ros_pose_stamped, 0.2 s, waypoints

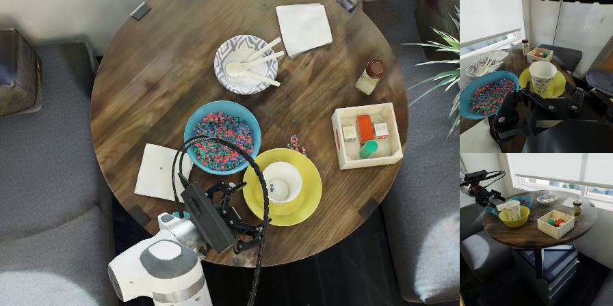R 485 9 118, 42 -81 -42, -89 -46 1, 88. Camera 299 90 1255, 25 -3 -97, -11 -99 0
pose: {position: {x: 0.4845, y: 0.0094, z: 0.1181}, orientation: {x: 0.721, y: -0.436, z: 0.458, w: 0.282}}
gripper: {position: 0.0880}

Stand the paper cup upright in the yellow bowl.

pose: {position: {x: 0.4875, y: 0.0102, z: 0.1200}, orientation: {x: 0.721, y: -0.437, z: 0.458, w: 0.282}}
